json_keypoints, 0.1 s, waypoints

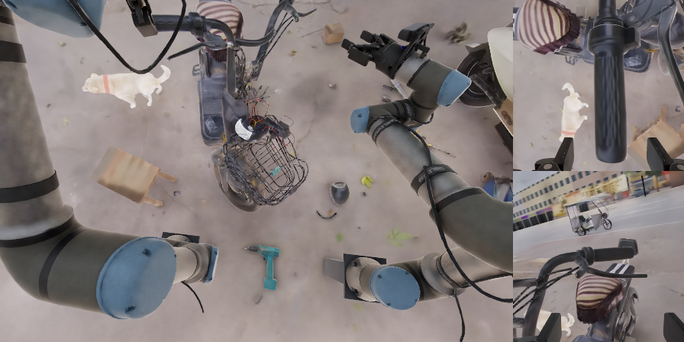R 689 -184 940, 69 71 -12, 68 -70 -23, 87. L 503 306 1131, 39 26 -88, -83 -32 -46, 65. Camera 72 9 1457, 31 8 -95, 11 -99 -5
{"right": {"points": [605.7, -269.5, 954.7, 652.5, -146.7, 951.9, 725.1, -221.7, 927.5]}, "left": {"points": [456.7, 274.7, 1237.1, 468.1, 292.1, 1111.5, 538.5, 319.5, 1150.4]}}

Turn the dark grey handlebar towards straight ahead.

{"right": {"points": [605.2, -268.7, 954.9, 652.3, -146.2, 952.0, 724.3, -220.6, 927.8]}, "left": {"points": [459.5, 272.1, 1226.6, 473.2, 290.8, 1102.5, 538.7, 315.2, 1138.2]}}
